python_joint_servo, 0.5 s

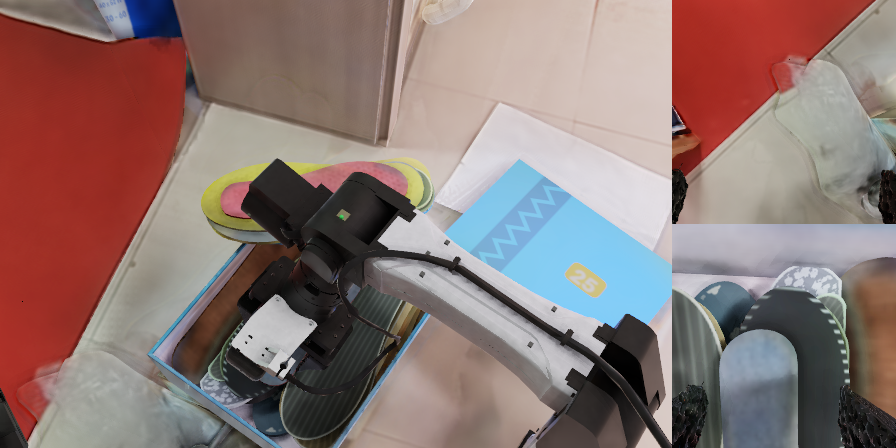R joints 26 94 90 -76 -25 -94, 262 -22 196, -4 45 -89, 86 47 20, 67. L joints 13 77 99 -83 6 9, 280 282 300, 47 2 -88, 4 -100 0, 94. Camera 29 26 918, 42 -21 -88, -44 -90 1
right.servo_j([0.449, 1.640, 1.574, -1.330, -0.438, -1.641])
right.gripper.move(0.067)
left.servo_j([0.231, 1.352, 1.721, -1.449, 0.099, 0.166])
left.gripper.move(0.094)

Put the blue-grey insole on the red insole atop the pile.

right.servo_j([0.453, 1.690, 1.538, -1.328, -0.433, -1.637])
right.gripper.move(0.068)
